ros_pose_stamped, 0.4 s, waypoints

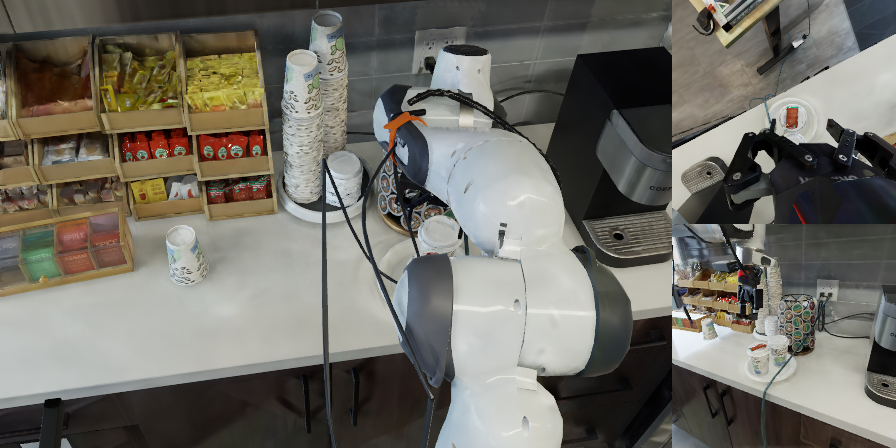R 514 -182 254, -15 8 -99, 56 83 -2, 88. Camera -189 200 1138, 64 -18 -74, -27 -96 0
pose: {position: {x: 0.5143, y: -0.1816, z: 0.2544}, orientation: {x: -0.291, y: -0.953, z: -0.014, w: 0.085}}
gripper: {position: 0.0883}

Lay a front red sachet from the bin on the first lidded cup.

pose: {position: {x: 0.5071, y: -0.1798, z: 0.2420}, orientation: {x: -0.288, y: -0.955, z: -0.021, w: 0.069}}
